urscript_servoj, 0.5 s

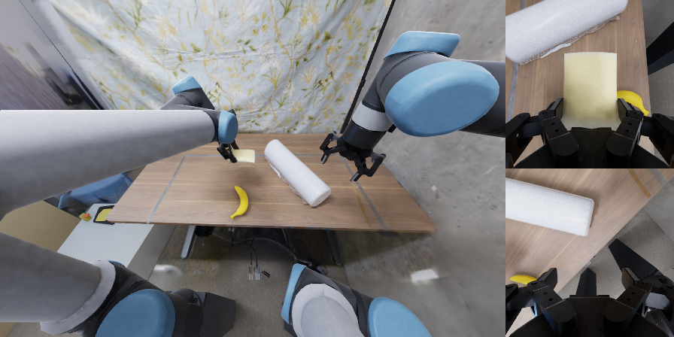R joints -202 -114 115 -90 -87 26, 345 -230 308, 1 5 -100, -74 -67 -4, 85. L joints -200 -87 109 -121 -113 69, 501 109 236, 0 -42 -91, -100 0 0, 69. Camera 37 15 630, 69 3 -72, 3 -100 -2
servoj([-3.5196, -1.9977, 2.0069, -1.5678, -1.5225, 0.4565]) # right
rq_move(0) # right
servoj([-3.4870, -1.5166, 1.9105, -2.1182, -1.9771, 1.1986]) # left
rq_move(47) # left

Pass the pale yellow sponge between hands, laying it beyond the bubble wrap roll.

servoj([-3.2948, -1.7538, 1.8773, -1.7132, -1.3327, 1.0430]) # right
servoj([-3.4865, -1.5166, 1.9114, -2.1182, -1.9780, 1.1986]) # left
rq_move(165) # left
